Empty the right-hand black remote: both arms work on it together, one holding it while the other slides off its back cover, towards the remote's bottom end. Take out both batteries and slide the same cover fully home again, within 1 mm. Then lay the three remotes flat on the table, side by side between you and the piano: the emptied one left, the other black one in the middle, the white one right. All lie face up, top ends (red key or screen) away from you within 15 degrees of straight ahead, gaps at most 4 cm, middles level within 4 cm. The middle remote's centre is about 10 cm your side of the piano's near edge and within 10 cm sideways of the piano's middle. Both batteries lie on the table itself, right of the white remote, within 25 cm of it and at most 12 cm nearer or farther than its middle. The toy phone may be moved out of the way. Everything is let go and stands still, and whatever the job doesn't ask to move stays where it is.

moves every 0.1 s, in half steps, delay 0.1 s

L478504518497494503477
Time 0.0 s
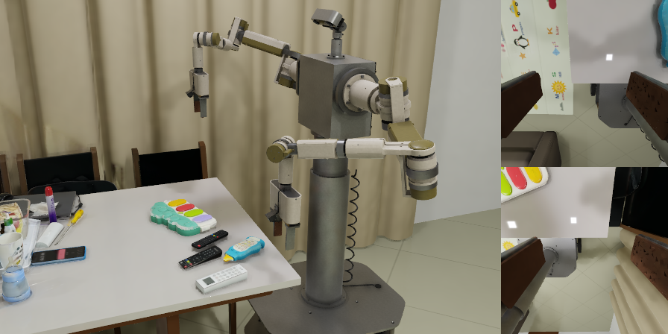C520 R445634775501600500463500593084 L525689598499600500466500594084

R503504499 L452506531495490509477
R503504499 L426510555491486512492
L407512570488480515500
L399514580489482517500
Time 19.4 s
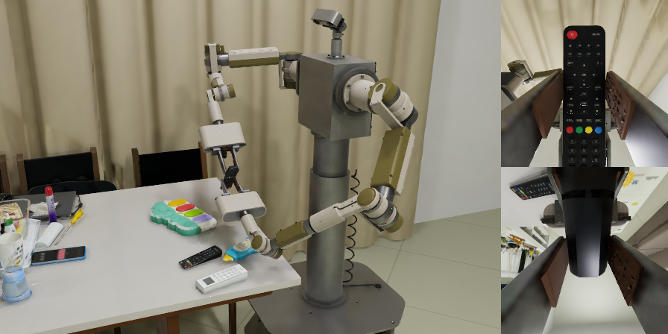C520 R483654658527569433594498535037 L479667670466469589406501465039

R503492493
hold
R497492507
R494484517
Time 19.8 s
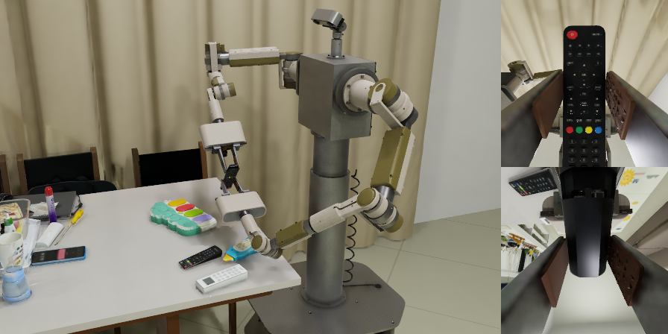C520 R484652657527569433594498535037 L479667670466469589406501465039

R492482516
R492484516
R495490509
hold
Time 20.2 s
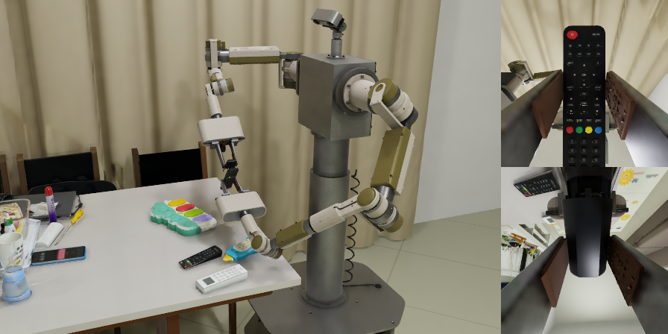C520 R482649660527569433594498534037 L479667670466469589406501465039

hold
hold
R493492525
R484484547504500501500
R478522569516500508500
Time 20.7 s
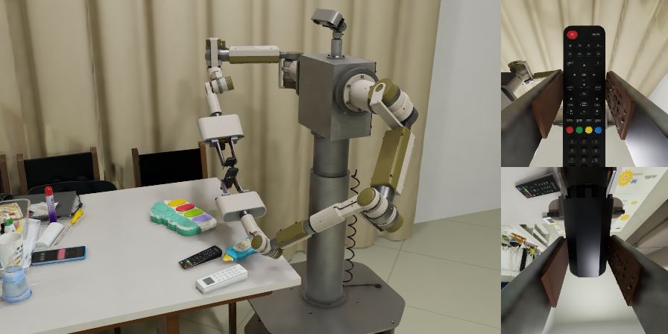C520 R481648664527570433594497535037 L479667670466469589406501465039

R482560583525500512500
R488576583530500511500
R491584582532500512500
R493588581530500511500
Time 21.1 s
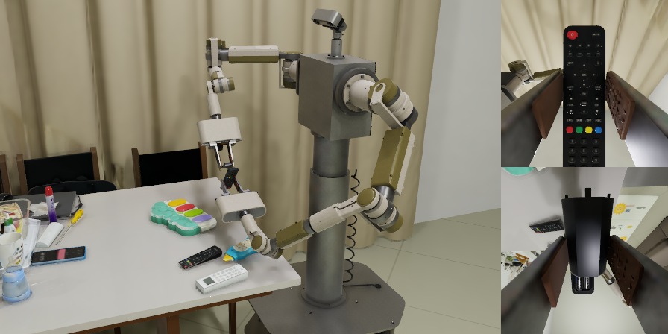C520 R477663684519585452594499535037 L479667670466469589406501465039

R491590580529500513500
R494590579531500514500
R494588579532498512500
R496588580531498509500
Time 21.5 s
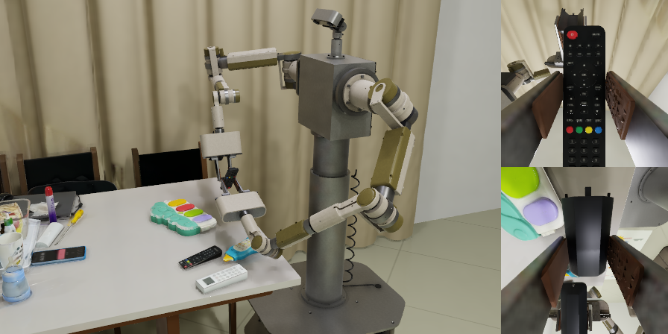C520 R475680700511595471594500534037 L479667670466469589406501465039

R496588580530500511500
R495592577530500511500
R496594573528500511500
R503596544517500506500
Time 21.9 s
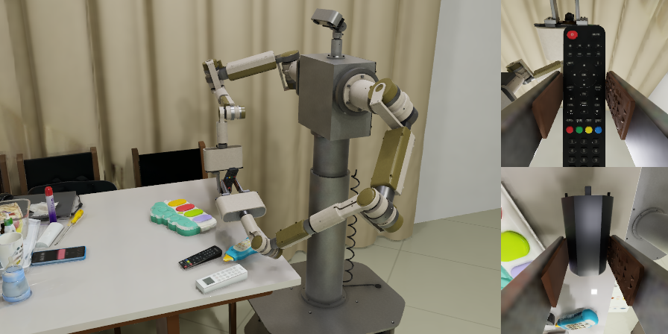C520 R473702719500600496594501535037 L479667670466469589406501465039

R505596515506500500500
R504568506
R505540504
R502518501
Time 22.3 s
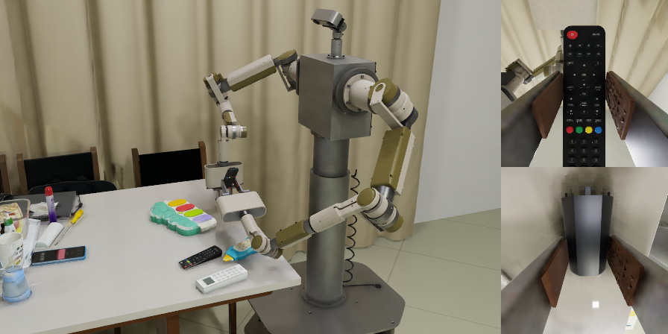C520 R473717722500600500594500535037 L479667670466469589406501465039

R502504501
R500500500500500500514
R500500500500500500514
hold
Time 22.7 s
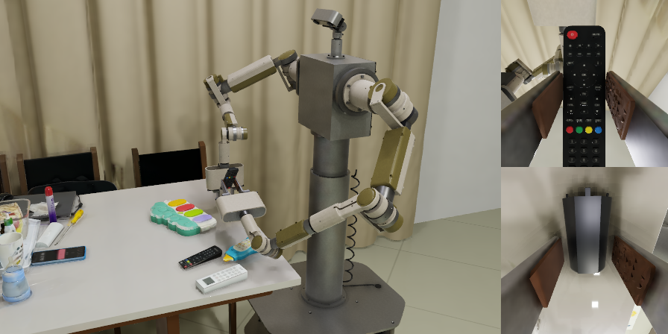C520 R473718722500600500594500535048 L479667670466469589406501465039

hold
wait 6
R500472500
R501444498
R498414478492500499495
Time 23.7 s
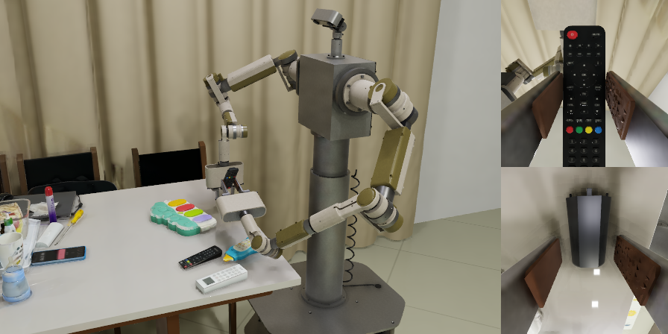C520 R473712721500600500594500535050 L479667670466469589406501465039

R498394459482500496495
R500396438474500490494
R502404422468500488494
R501406417466500489494
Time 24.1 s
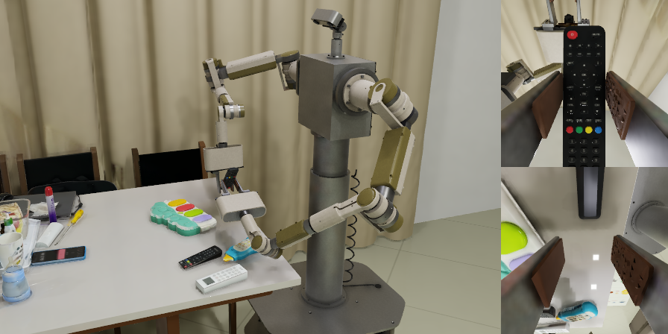C520 R475691708508598481594499535043 L479667670466469589406501465039

R502406415464500487494
R502408420466502487494
R504406420466502487494
R503408418464500487494
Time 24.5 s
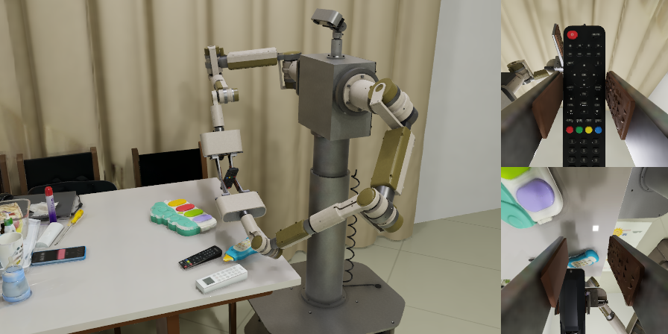C520 R477673692517589458594499535036 L479667670466469589406501465039

R503408418466500487494
R509420414469500486494
R512434411473500488494
R517472427485502494495
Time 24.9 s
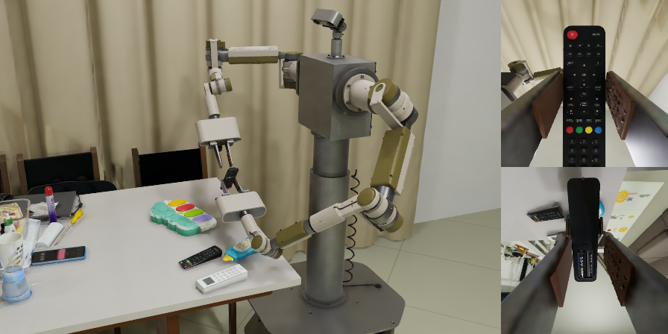C520 R479653670526572435594498535028 L479667670466469589406501465039

R519504445
R513506471
R507502492
hold
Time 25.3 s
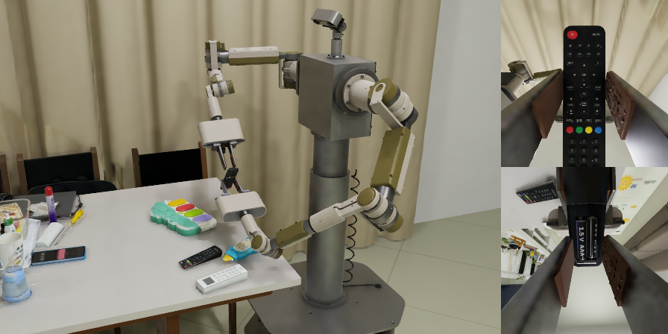C520 R482653663526571434594498535026 L479667670466469589406501465039

hold
R499508497499498497500
R501516496497498497500
R502516494
R502512494
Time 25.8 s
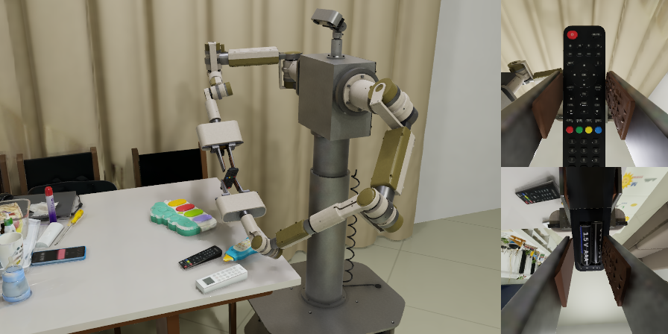C520 R481655663527569433594497535026 L479667670466469589406501465039

R503508493
R505508493
R503504497
hold
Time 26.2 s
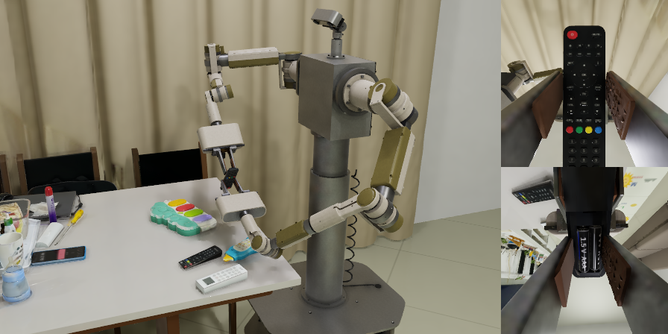C520 R482656661527569433593498536026 L479668670466469589406501465039

R500500500500500500495
R500500500500500500495
R500500500500500500494
R501502498500500500494
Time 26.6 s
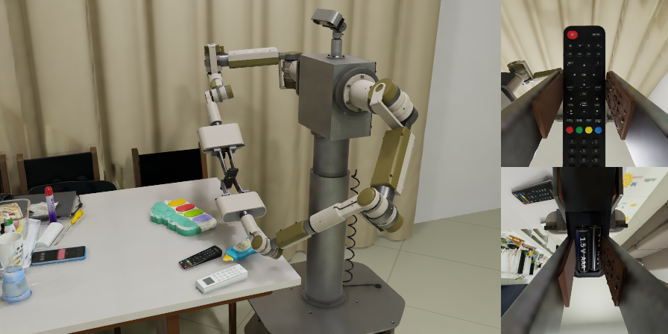C520 R482657661527569433593497536022 L479668670466469589406501465039

R500500500500500500494
R500500500500500500494
R500500500500500500495
R500500500500500500507
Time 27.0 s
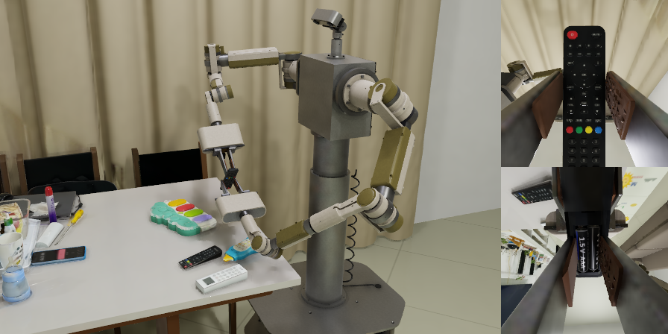C520 R482657661527569433593497536020 L479668670466469589407501464039

hold
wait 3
R498496506
R496490509
R496490509
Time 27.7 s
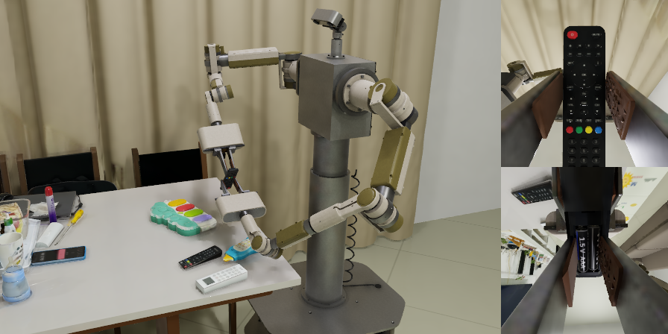C520 R482656662528569433593497536020 L479667670466469589406501465039

R495488509
R494488511
R493486512
R491482518
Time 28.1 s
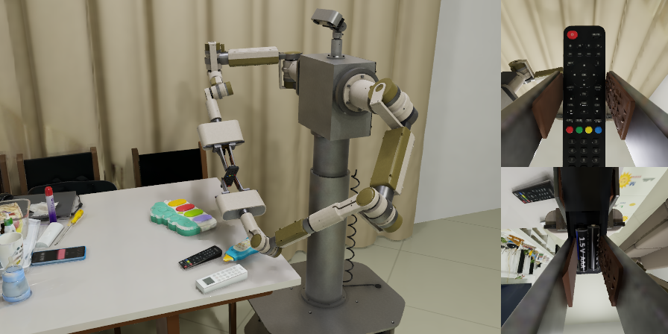C520 R481654664528569433593497536020 L479666671467469589406500465039

R490478522
R493486512
R497496501
hold
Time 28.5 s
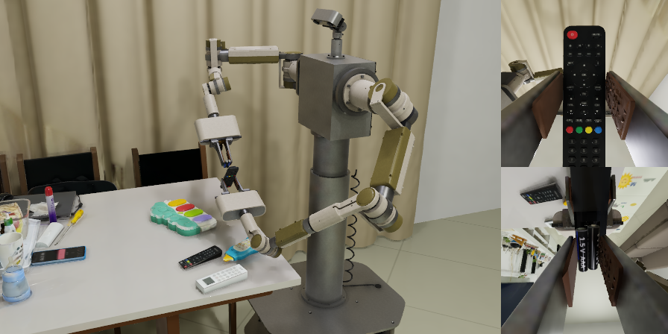C520 R479650667527569433594497535020 L479666671467469589406500465039

hold
R494502528504500501500
R490504556507500503500
R476536576516500508500
R462568588525500512500
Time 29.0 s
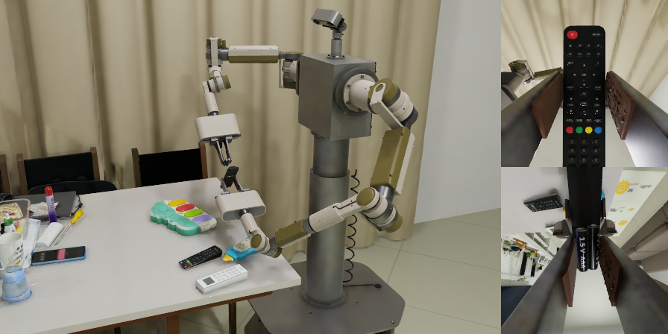C520 R477654677525575438593498536020 L479666671467469589406500465039

R463576593530500511500
R461576592530500511500
R461576592530500511500
R463578593529500513500
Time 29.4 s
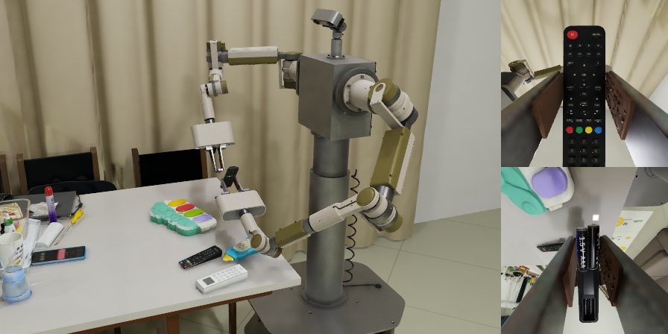C520 R469669695519587455593498536020 L479666671467469589406500465039

R463578593527500512500
R463578593528500511500
R465578594530500511500
R465578592530500511500
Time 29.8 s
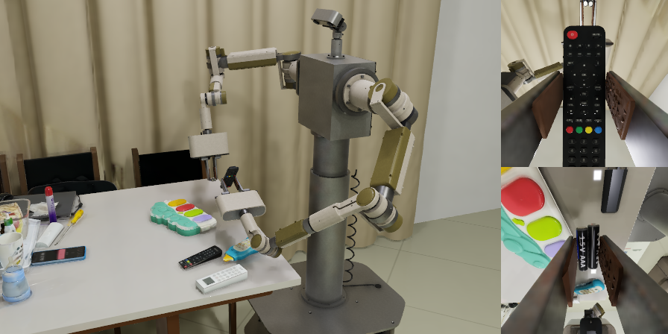C520 R461686716510597476593499536020 L479666671467469589406500465039

R466580590528500511500
R466582590528500511500
R480592559519500507500
R493600525507502503500
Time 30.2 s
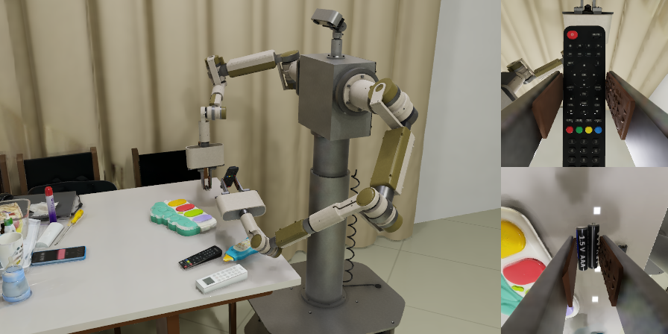C520 R452706736500600498593500535020 L479666671467469589406500465039

R500574511
R505544504
R502520501
R502506501
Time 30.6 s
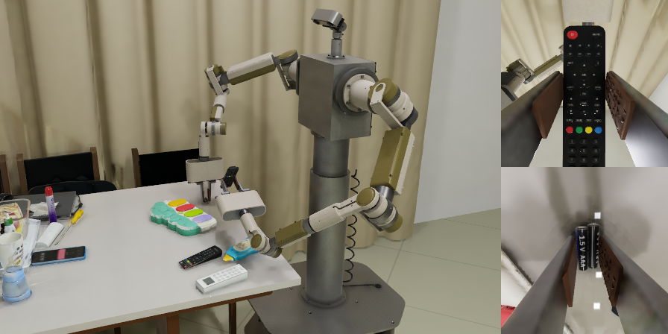C520 R452717738500600500594500535020 L479666671467469589406500465039

R500500500500498500514
R500500500500500500514
hold
hold
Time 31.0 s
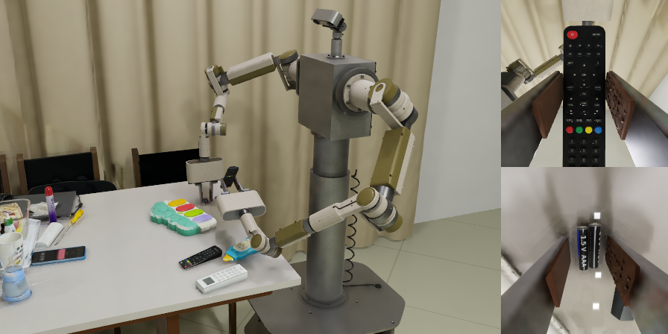C520 R452717738500600500594500535033 L479666671467469589406500465039

hold
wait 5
R501476498
R501454498
R529460475499498502519
